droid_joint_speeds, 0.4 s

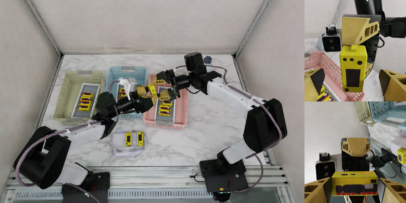R joints 21 90 66 -17 -70 75, 291 -26 252, -8 97 -22, -39 -23 -89, 60. L joints -33 84 33 56 36 -29, 280 -7 247, 34 -94 7, -85 -27 45, 71. Camera -118 41 856, 50 -7 -86, -11 -99 1

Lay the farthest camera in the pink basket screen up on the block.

[0.00, 0.00, 0.00, -0.01, 0.00, 0.00, 0.48, 0.00, 0.01, 0.00, 0.01, 0.00, 0.00, 0.25]
